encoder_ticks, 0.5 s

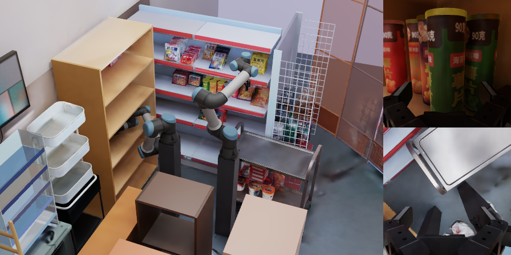R joints -203 -114 96 -72 -89 17, 330 -252 35, 1 1 -100, -65 -76 -1, 85. L joints -131 63 -89 27 -6 180, 56 897 -532, -82 57 0, 57 82 -1, 85. Camera -2856 -1071 2003, 75 30 -59, 37 -93 0
-263,749,3143,1224,1032,2241,85,552,2766,1030,2356,1975,4093,85

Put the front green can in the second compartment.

-263,749,3143,1224,1032,2241,85,596,2755,1047,2354,2020,4088,85
